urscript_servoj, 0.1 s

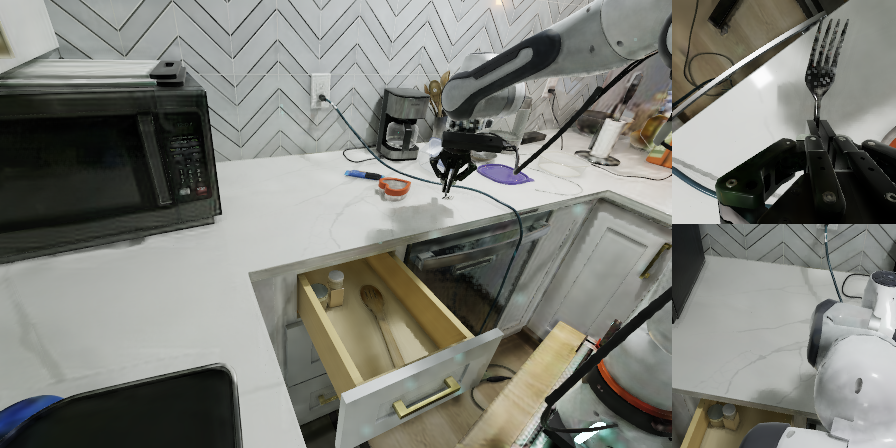R joints -2 6 -19 -118 3 124 28, 535 -200 79, 0 0 -100, 78 63 0, 8. Camera 87 610 477, 63 -56 -54, -63 -78 6
servoj([-0.0319, 0.1083, -0.3360, -2.0580, 0.0486, 2.1696, 0.4822])
rq_move(231)

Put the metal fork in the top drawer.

servoj([-0.0165, 0.0881, -0.3290, -2.0849, 0.0403, 2.1782, 0.4920])
rq_move(255)
